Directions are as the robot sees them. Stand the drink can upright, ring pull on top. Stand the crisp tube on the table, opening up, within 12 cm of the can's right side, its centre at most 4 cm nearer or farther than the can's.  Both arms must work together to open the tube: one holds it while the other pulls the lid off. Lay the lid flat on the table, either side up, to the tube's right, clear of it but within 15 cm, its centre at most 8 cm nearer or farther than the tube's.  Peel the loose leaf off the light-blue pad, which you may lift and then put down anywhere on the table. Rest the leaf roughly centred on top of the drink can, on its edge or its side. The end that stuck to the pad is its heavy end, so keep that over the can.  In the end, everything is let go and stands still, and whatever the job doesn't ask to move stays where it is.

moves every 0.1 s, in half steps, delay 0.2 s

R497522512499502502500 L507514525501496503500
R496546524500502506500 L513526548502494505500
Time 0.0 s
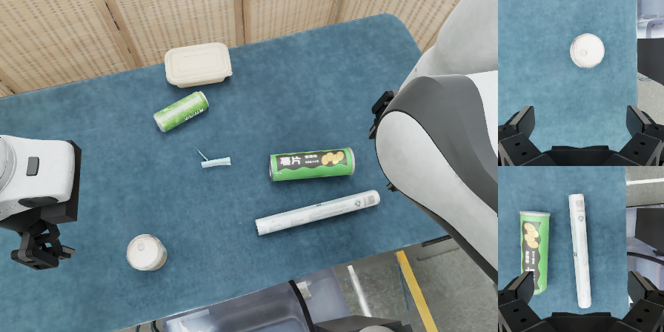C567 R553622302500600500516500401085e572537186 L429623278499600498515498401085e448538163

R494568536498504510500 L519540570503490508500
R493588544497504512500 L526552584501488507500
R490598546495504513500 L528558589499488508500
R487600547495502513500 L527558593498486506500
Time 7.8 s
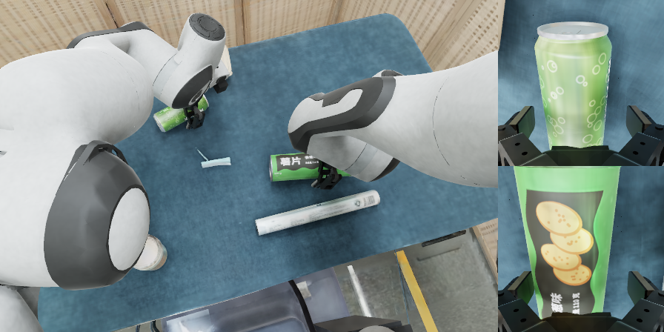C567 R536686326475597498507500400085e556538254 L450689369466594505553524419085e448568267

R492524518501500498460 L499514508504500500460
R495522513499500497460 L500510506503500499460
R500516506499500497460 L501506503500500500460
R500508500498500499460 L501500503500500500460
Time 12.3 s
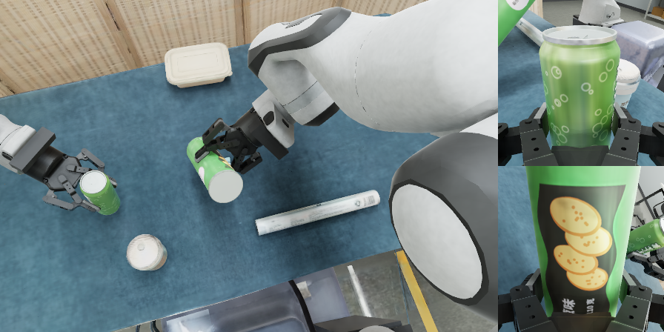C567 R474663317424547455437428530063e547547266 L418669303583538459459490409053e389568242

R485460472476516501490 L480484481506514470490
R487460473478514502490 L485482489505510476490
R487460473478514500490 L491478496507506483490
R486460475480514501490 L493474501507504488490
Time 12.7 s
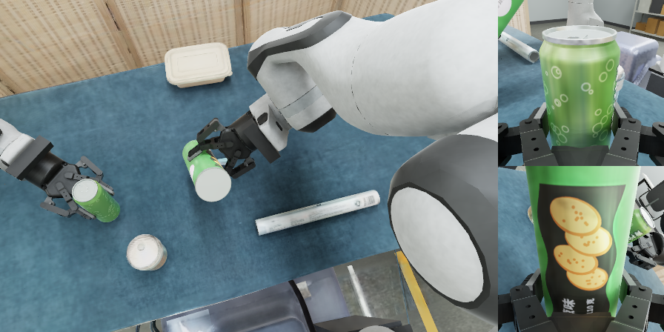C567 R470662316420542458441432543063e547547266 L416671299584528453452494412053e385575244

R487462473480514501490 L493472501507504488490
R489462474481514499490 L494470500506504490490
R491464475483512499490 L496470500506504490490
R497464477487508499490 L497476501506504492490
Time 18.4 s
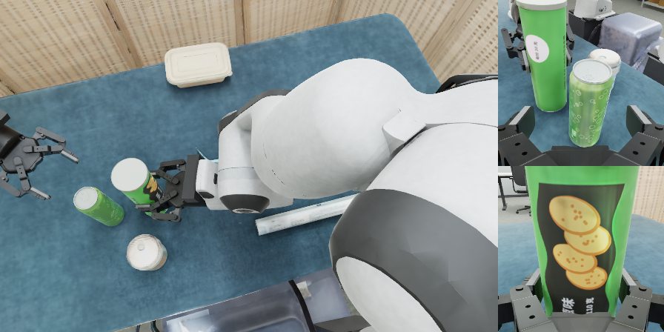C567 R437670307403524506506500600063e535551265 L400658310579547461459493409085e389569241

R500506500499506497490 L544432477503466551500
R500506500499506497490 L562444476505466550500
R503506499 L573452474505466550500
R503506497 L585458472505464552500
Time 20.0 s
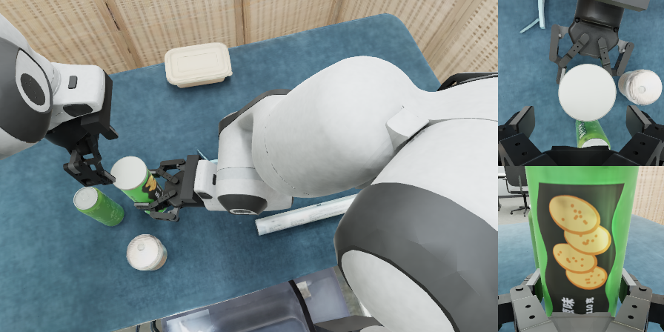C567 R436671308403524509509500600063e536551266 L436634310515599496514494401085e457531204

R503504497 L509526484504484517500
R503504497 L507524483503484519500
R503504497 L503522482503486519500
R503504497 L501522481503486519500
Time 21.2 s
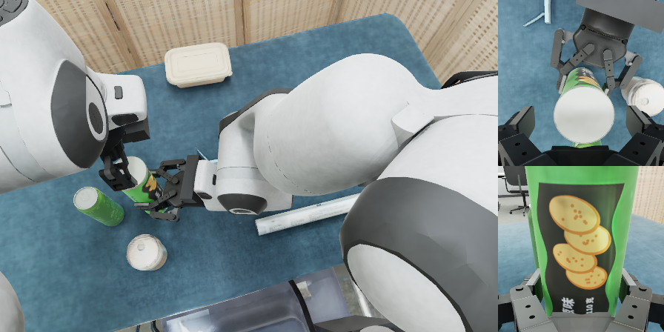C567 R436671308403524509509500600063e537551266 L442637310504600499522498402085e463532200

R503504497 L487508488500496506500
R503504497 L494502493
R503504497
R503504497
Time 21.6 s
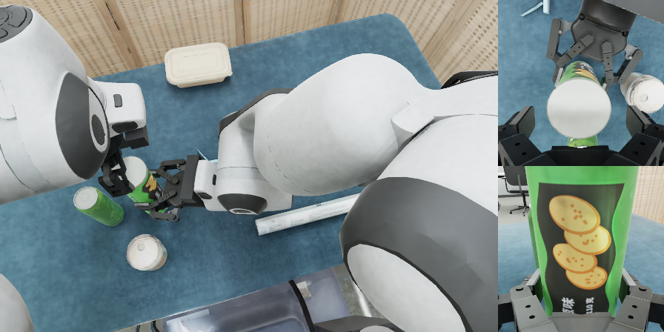C567 R436671308403524509509500600063e537551266 L440639307501600500525499403085e465533199

R503504497 L503500503
R503504497 L503502503
R503504497
R503504497
R503504497
R503504497
R503504497
R503504497
R503504497
R503504497
R503504497
R503504497
R503504497
R503504497
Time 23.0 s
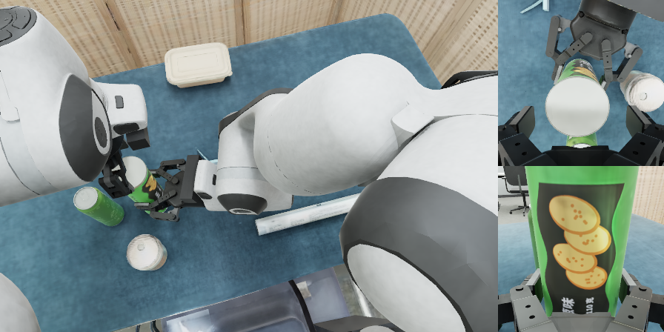C567 R436671308403524509509500600063e537551266 L440639307499600500526500403085e465533199

R503504497
R503504497
R503504497
R503504497
R503504497
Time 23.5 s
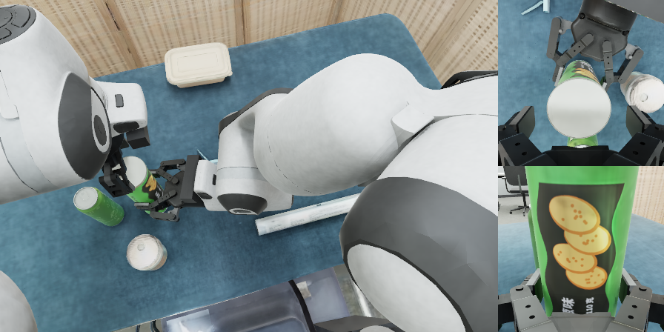C567 R436671308403524509509500600063e537551266 L440639308500600499525499403085e465533199

R503504497
R503504497 L496512498
R503504497 L494526498
R503504497 L492538499
R503504497 L490550498
R503504497 L492542494
R503504497 L494530493
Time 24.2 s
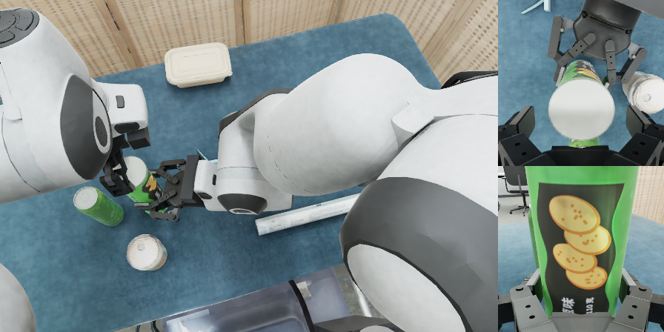C567 R436671308403524509509500600063e537551266 L440641308500600500525500403085e463532201

R503504497 L497516492
R503504497 L496508494
R503504497 L497506492
R503504497 L497504492
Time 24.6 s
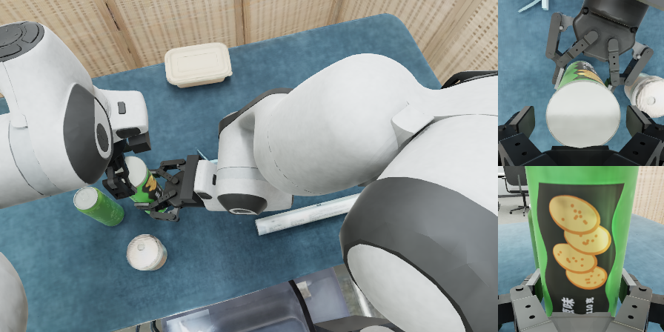C567 R436671308403524509509500600063e537551266 L439645308501600499525499403085e461532203

R503504497 L497504492502498501460
R503504497 L498502495502500501460
R503504497 L500498496502500501460
R503504497 L501496498502500501460
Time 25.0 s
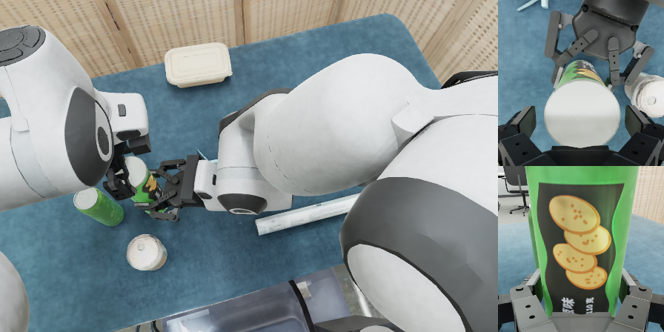C567 R436671308403524509509500600063e537551266 L439646308501600499526499403075e461532203

R503504497 L501496498502500501460
R503504497 L501496498502500501460
R503504497 L501496498502500501460
R503504497
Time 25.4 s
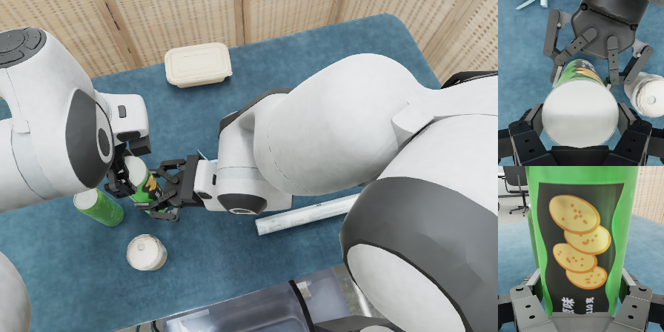C567 R436671308403524509509500600063e537551266 L439646308500600499526499403066e461532203

R503504497
R503504497
R503504497
R503504497 L500488500
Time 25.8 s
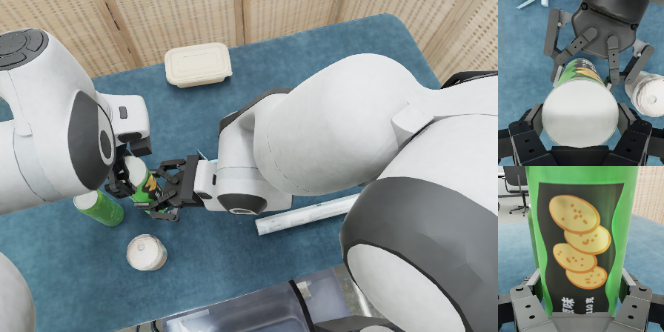C567 R436671308403524509509500600063e537551266 L439646308500600500526500403066e462532203

R503504497 L500480500
R503504497 L500466500
R503504497 L500454500
R503504497 L503440499
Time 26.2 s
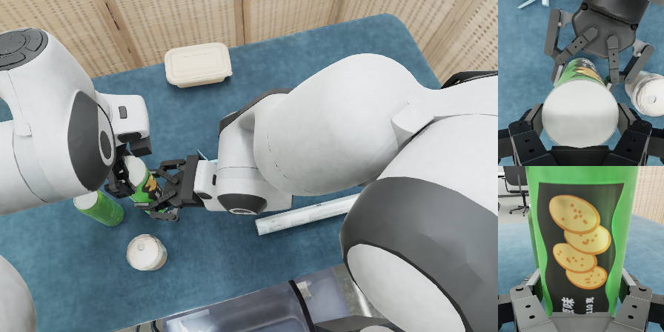C567 R436671308403524509509500600063e537551266 L439645308499600500526501403066e462532202

R503504497 L506432500
R503504497 L510448502498502495490
R503504497 L512468503496502494490
R503504497498498499522 L512486503496502494490
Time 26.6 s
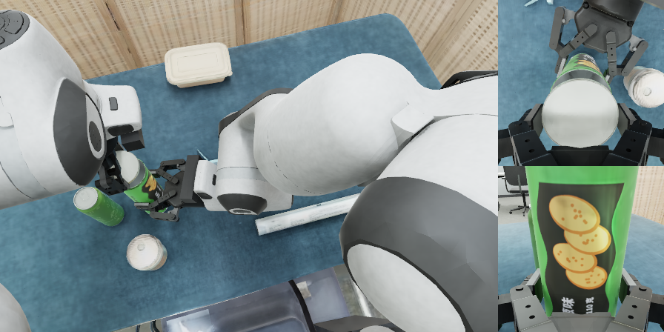C567 R436671308403524509509500600063e537551266 L437638307498600501527502404066e465533198

R503504497498498499522 L513496501494504493490
R503504497498498499522 L512500503495502491490
R503502497500498500516 L512500503495502491490
R496490500 L508498506496502494490
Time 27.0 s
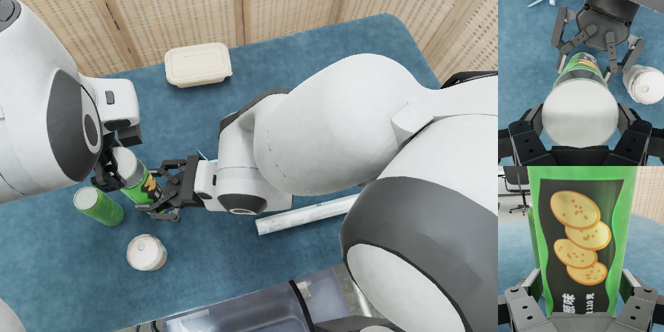C567 R437672308404525509510500600075e537551266 L438635307497600502527502404066e467533196

R493482501 L506500507
R490480503 L503502508
R490480503 L500504506
R492482503 L498506504
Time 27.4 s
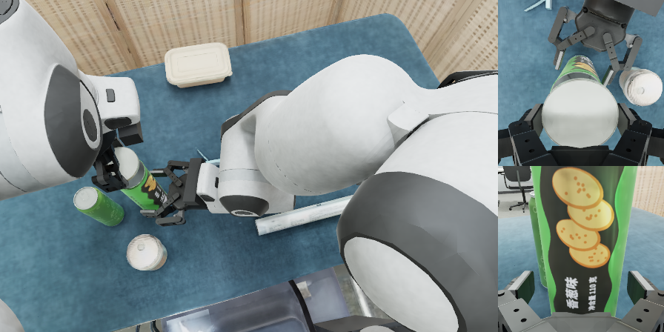C567 R438674307404526509509501600085e537552267 L439634307499600500526500403066e466533197

R495486502 L497504503
R497490501 L496502500
R501494498 L496498500
R501496498 L496498500
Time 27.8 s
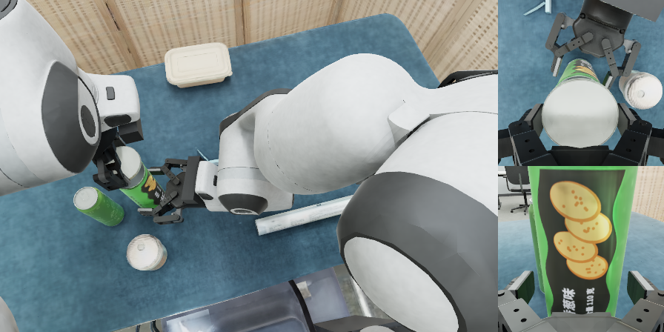C567 R437672308403524508509500600085e537552267 L439635308501600499526499403066e465533198

R502496496 L496498498
R531488493 L496498498
R560480490500496500500 L496498498
R578474489502496501500 L496498498
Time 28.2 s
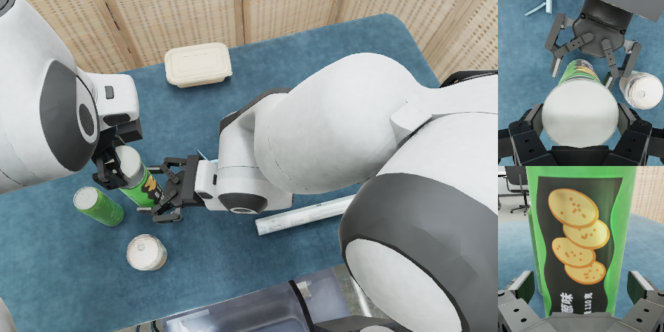C567 R436671308403524508508499600085e537551267 L439635308501600499526499403066e465533198

R594460491506490500500 L496498498
R600450489510486502500 L497500497
R591448488512484503500 L497500497
R588446486516480502500 L497500497
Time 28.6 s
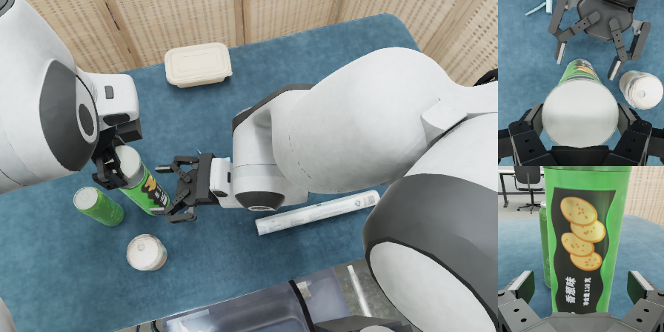C567 R445668307403524504503496600085e541548264 L439635308501600499526499403066e465533198

R583448482519476501500 L497500497
R586454481523472503500 L525502493501492503490
R587460482524470504500 L552506489501482503490
R592468482526470504500 L577508486501472503490
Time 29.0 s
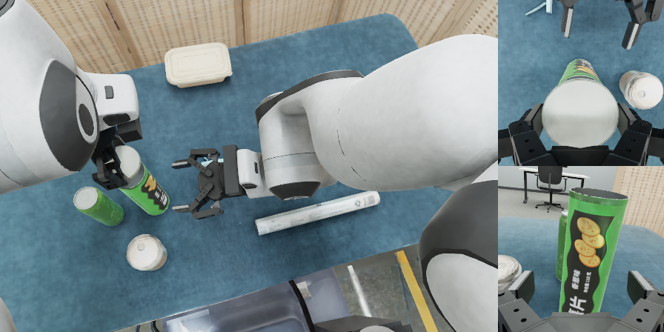C567 R457661306403523494490486599085e548543260 L439635308501600499526499403066e465533198

R594476482529470503500 L595512480502466501490
R595482480529470503500 L602514477501464498490
R593484480530470506500 L601514475501462498490
R592482482530468506500 L592522475501462498490
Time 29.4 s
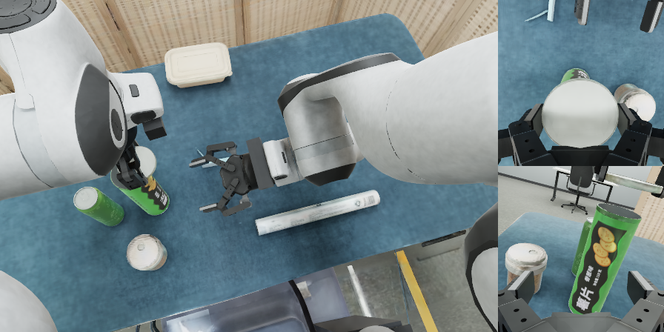C567 R470656304405524479473474593085e553540257 L448636308499600499536500407066e468534197

R592482482530468506500 L585528477502462496490
R590482485530468506500 L574542478502462496490
R589480489530468506500 L566552482503462497490
R587480493530468506500 L553568487503462497490
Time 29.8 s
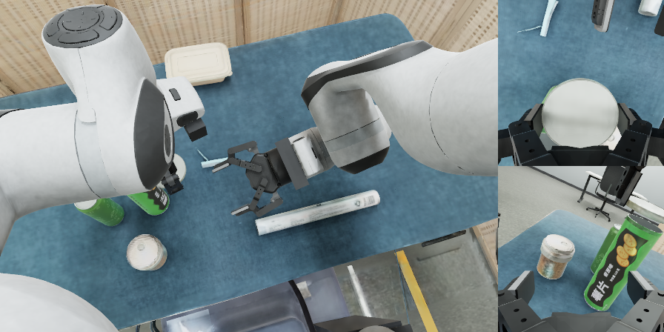C567 R484654300410527466458462582085e558539256 L461639305499600499550499414066e471535194

R587480495532468507500 L545580490504460495490
R586480496532468507500 L535590493502460494490
R586480496532468507500 L532596496501460492490
R580482496530470506500 L530594500502462490490
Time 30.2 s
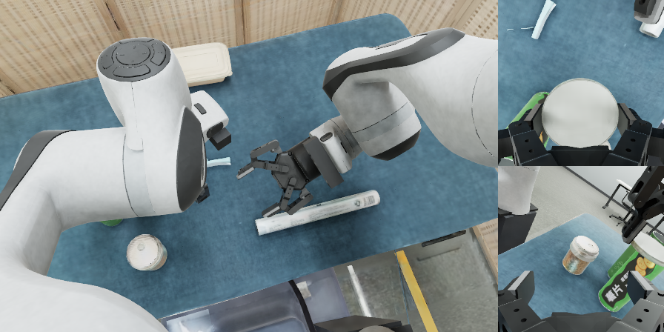C567 R498652297417531454445451567085e561537254 L468647303496600500564502423066e474536195

R570482498526472506500 L530586501501466487490
R559484498521476507500 L527572502501470487490
R538488503515484506500 L523550503501478487490
R529492503513488505500 L520540504500482489490
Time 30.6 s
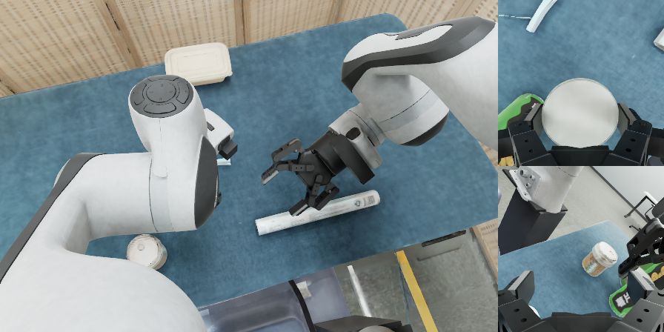C567 R511650295424536446436442551085e564536251 L470659302495600500575504434066e473536201

R527494502513488505500 L518534503499484491490
R527494502513488505500 L517534501500486494490
R526492504511490505500 L515532500500486494490
R524490505511492505500 L515528500500488494490
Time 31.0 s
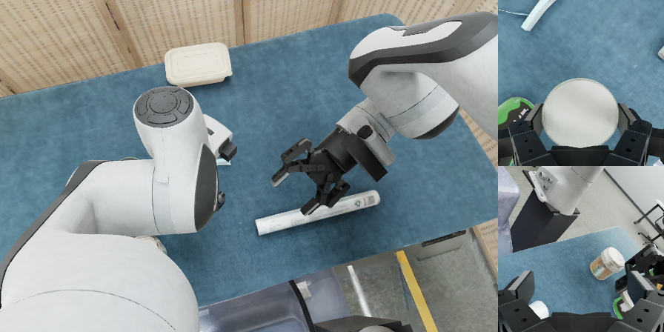C567 R515649294428539443433439543085e564536250 L471665303497600500580502440066e470535206

R524490505511492505500 L515526500500488494490
R522490505511492505500 L515524500500488494490
R520492504508492506500 L515522500501488492490
R516492504507494505500 L513516499501490492490
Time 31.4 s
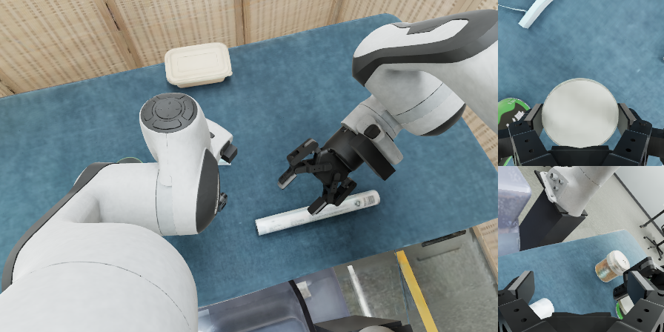C567 R519649293430541441431437537085e565535250 L471669303497600499582502443066e469535210

R510494506505496504500 L513510499501492492490
R506496507505498504500 L515504500501494492490
R503496508505498504500 L516502498503494493490
R503496508504498506500 L518502499502494494490
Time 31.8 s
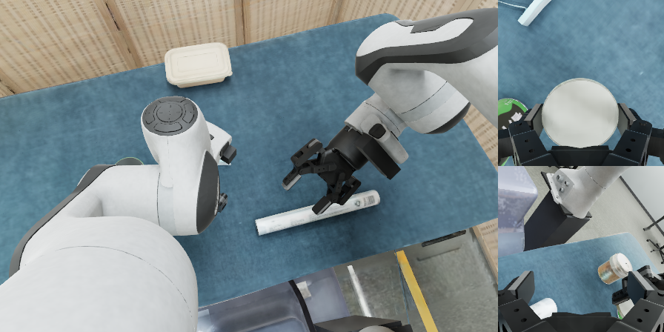C567 R521648293432542440431437535085e565535249 L471671303497600499583502445066e469535212

R503496508 L516502498502494494490
R504496506 L515504495500496494490
R502498505 L511502494
L508502497
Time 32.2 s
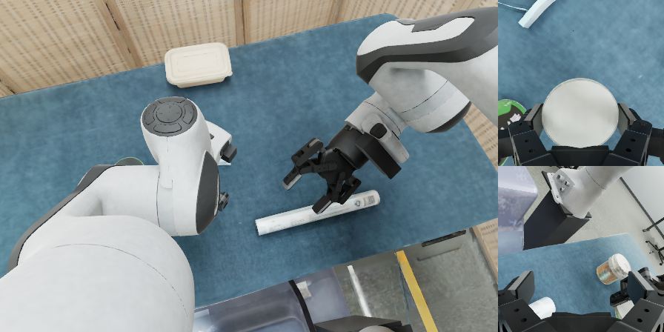C567 R521648293432542440431435533085e565535249 L471671303498600500584501446066e468535212

hold
hold
L496500500
L495500502
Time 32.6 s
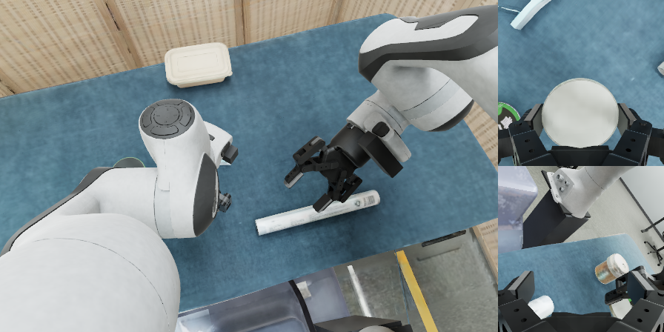C567 R521647294431542441432434533085e565535249 L473671303501600500585499447066e465534213

R500504500 L493500501
R499504502 L495500502
R499504502 L495500502
R499504502 L495500502
R499504502 L495500502
R499504502 L495500502
R499504502 L495500502
L495500502
L495500502
L496500500
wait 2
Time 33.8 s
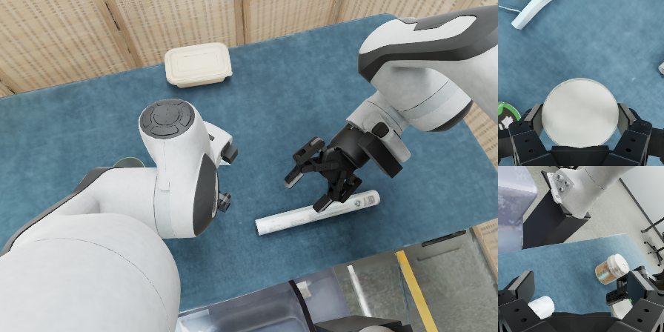C567 R521648294431541440432434533085e565535249 L473671303501600500585499447066e465534213

hold
hold
hold
L503526499500492500490
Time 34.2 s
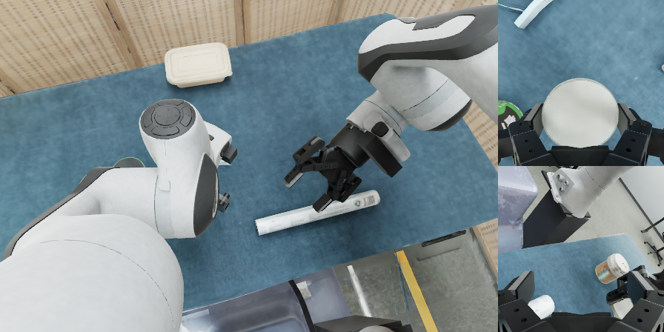C567 R521648294431541440432434533085e565535250 L472671303500600500585500447066e466535213

L503554499500484500490
L502576501500480500490
L497588501500478500490
L492588503499484502490
L492586510501490503490
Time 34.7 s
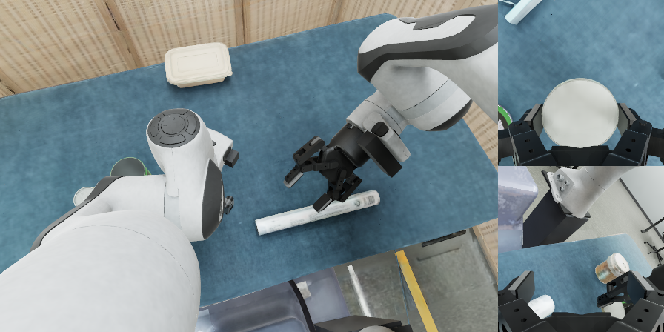C567 R521648294431541440432434533085e565535250 L474678302501600500588499453066e469537217

L498572516
L504560521
R491520485513490501500 L509534525
R481540473524482504500 L511514526506500496490
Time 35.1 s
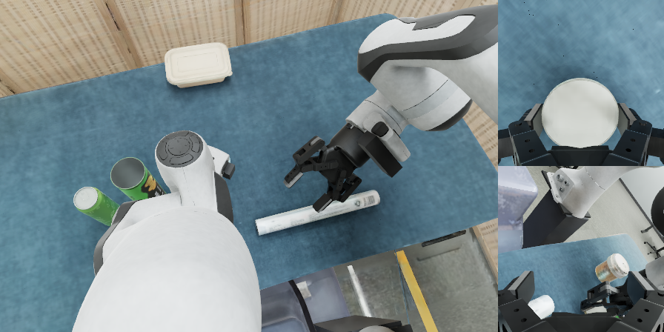C567 R521648294431541440432434533085e565535250 L471691300499600498591500458066e479543223

R473560461535472504500 L513500527505500493490
R468574452542468504500 L514496525507500494490
R468574457544466503500 L514496525506498496519
R471568466544468503500 L514496525506498496519
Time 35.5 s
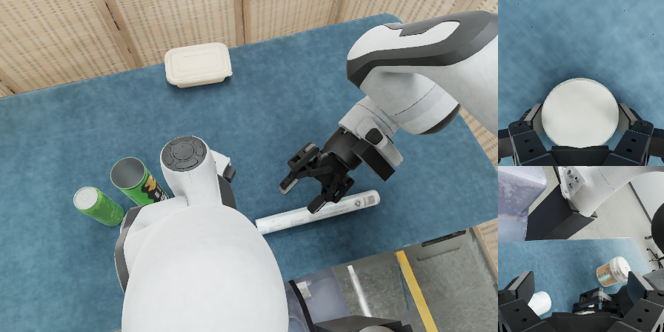C567 R518652292435545439433429519085e564535250 L471694300498600498590501457066e483546226

R474554489546468504500 L513472527507500494519
R475542507546468504500 L513448527505502493513
R474530531546468504460 L510436532506510492500
R472522547546468504460 L513428531503518486500
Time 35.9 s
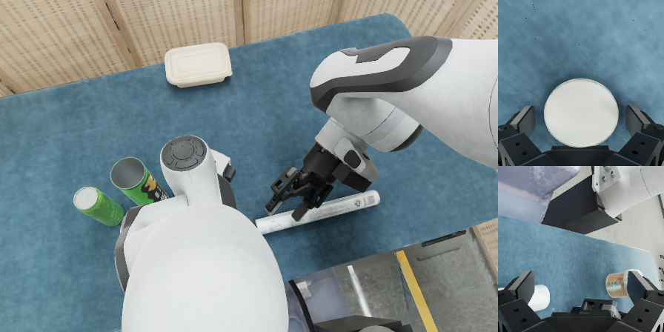C567 R512661289443555439435424492085e561535249 L471694301498600498590501457084e482546226

R469514565548468505460 L518434531501528481500
R466510577548468505474 L515442532500536478500
R465510581548468505489 L511452537499544476500
R464514582545468506500 L506460544500548474500
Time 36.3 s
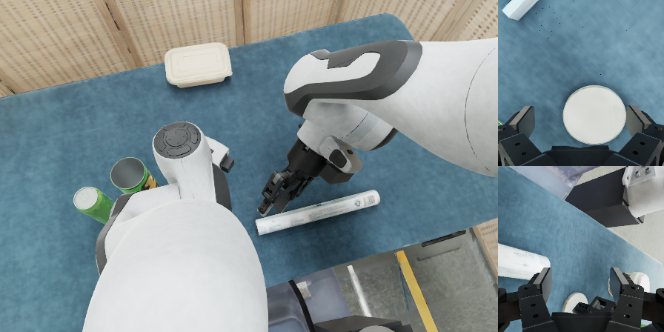C567 R507664295450566444442427465049e558536249 L470687305499600501586501449085e479543224

R464516582545466506500 L504464549500550474500
R463520584543466505500 L506466554502552473500
R462520586543468505500 L510466554502552473500
R462520586543468505500 L514466555503550471500
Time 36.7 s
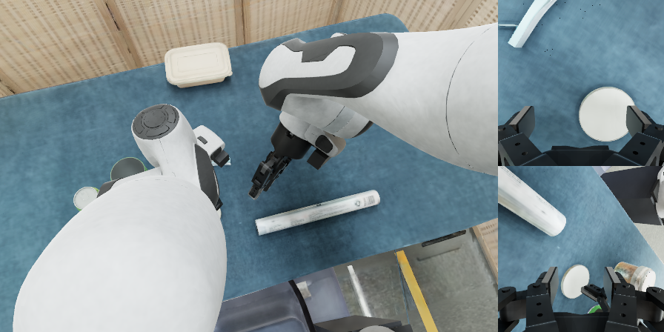C567 R502664306455576453453435440043e556536250 L468684310506600499571495430085e474542227

R462518588545468506500 L518466557503550471460
R462516588545468506500 L515466558503550471460
R461520584545468506500 L512468561505550472460
R461524579545468506500 L509472562506550474460
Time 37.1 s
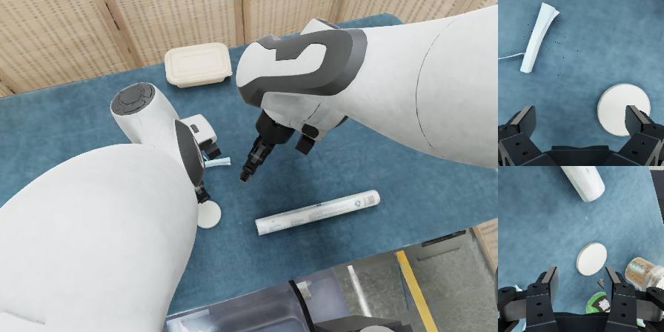C567 R496665317459583463468449420043e554538253 L466681316515599495550489414075e471542231

R461534568545468506500 L508476566506550474473
R460542561545468506500 L508480566505550476484
R462556551545470506500 L507482568505550476500
R461564542545470506500 L506482570505552476500
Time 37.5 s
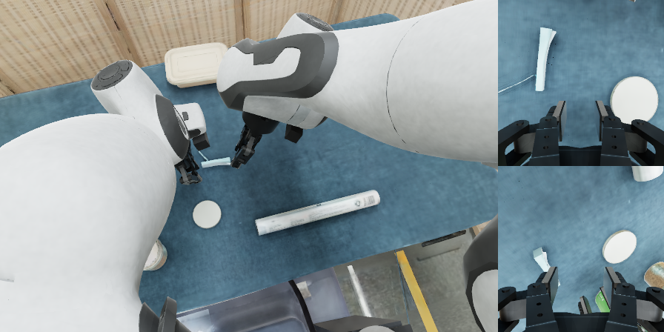C567 R490668327461589475485467407043e551540256 L465678321523597491525485404027e468544236

R461570536544470507500 L506480570505552476500
R460574529544472509500 L505478571505552476500
R473554519531482508500 L505478571507552477500
R488532513518494503500 L505476571507552477500
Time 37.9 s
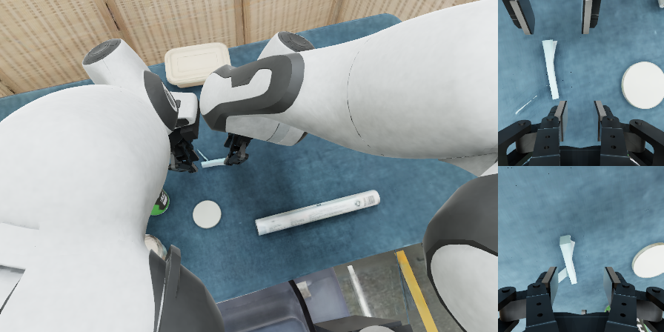C567 R484677333461591488505489401043e548543261 L464677327528595484498484401026e468548242

R501510509510502502500 L505482567507552477500
R505494513507506503500 L506484563505552476500
R504488512507506503500 L508494555505552476500
R504488510506506502500 L509502551505554476500
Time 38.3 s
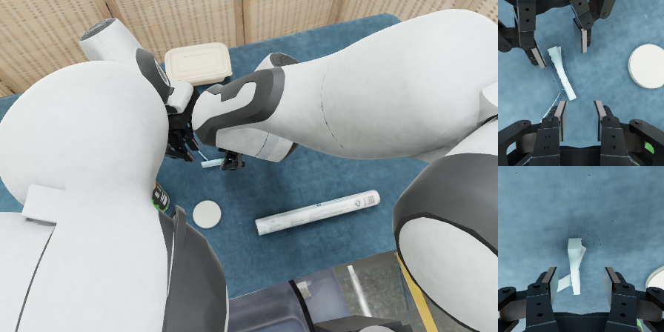C567 R481684333461592492513497401043e546547265 L463675333532592477472486405026e467553250

R504490506504506502500 L513510542507552479500
R504492502 L515512537506548481500
R503492497 L515510532507540483500
R504494495 L514504529506534485500
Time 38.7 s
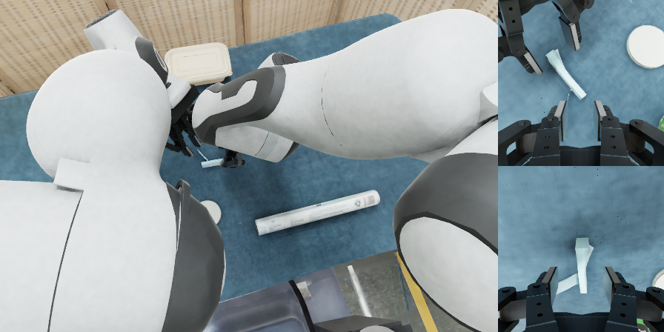C567 R481684335460591495510499401043e546547265 L463678337534589469448490415026e466560256

R505494493 L513498527506530485500
R505496493 L512494524505528487500
R505496493 L512492524505526487500
R504498495 L510490523505526487500
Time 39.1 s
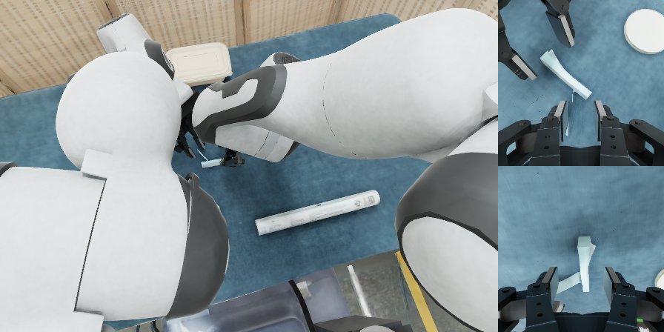C567 R481683335459591496509500400043e546547265 L464683338533587465436494424026e466565261

R502498496 L508486523505520489500
L505482524505514493500
L503478523504510495500
L504474521504508495500
